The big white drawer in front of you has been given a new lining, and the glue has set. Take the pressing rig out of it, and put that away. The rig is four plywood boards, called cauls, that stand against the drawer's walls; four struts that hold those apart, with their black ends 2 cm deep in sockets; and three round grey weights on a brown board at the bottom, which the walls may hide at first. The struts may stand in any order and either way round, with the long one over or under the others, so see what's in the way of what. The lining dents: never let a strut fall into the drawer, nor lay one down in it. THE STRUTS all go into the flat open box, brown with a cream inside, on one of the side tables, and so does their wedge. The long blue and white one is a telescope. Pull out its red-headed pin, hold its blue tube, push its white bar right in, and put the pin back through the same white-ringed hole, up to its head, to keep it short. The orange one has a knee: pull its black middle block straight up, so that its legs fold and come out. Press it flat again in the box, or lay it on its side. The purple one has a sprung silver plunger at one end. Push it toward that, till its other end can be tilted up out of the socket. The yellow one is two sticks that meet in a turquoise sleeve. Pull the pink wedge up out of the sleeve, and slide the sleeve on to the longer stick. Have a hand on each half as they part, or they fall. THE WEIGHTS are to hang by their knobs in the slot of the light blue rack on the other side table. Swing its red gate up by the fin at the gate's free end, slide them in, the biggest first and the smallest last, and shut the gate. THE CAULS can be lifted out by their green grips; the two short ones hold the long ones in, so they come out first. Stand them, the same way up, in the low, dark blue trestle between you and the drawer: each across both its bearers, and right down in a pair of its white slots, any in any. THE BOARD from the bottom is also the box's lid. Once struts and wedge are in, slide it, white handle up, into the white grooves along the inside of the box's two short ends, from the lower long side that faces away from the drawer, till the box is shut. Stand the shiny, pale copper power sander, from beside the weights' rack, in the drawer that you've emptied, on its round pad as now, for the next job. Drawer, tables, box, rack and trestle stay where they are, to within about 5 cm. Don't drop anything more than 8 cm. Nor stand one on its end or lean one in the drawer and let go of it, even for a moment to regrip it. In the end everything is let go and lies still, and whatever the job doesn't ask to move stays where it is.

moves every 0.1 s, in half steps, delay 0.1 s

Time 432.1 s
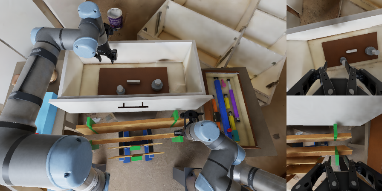C568 R561713277499599511600500509052 L457678370500600500598500480066

L790614486500596500500
L724588482500574500500
L771610458500588500500
L704584463500566500500
L730596441500576500500
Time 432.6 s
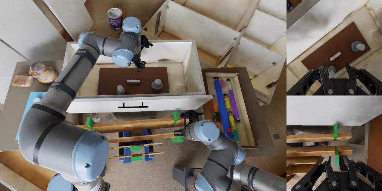C568 R561713277499599511600500509052 L495693369500600500580500440066

L724596430500574500500
L694584433500564500500
L641562448500546500500
L587538467500528500500
L546520482500514500500
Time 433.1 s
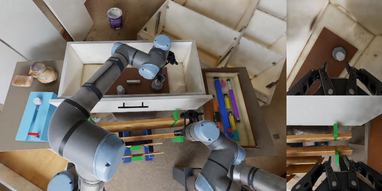C568 R561713277499599511600500509052 L525705360500600500555500416066

L523510492500508500500
L510504498
L504502500
hold
hold
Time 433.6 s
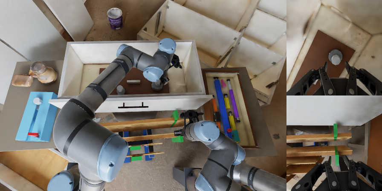C568 R561713277499599511600500509052 L529707358499600500551500414066

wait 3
L498510499
L498520499
L499528497
L497534497
L497536497
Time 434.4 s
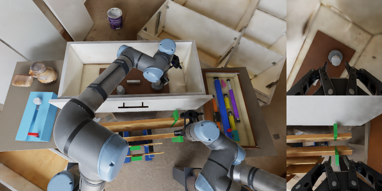C568 R561713277499599511600500509052 L529709358500600500550500414066

L499534497
L498532499
L498530499
L498528499
L498526499
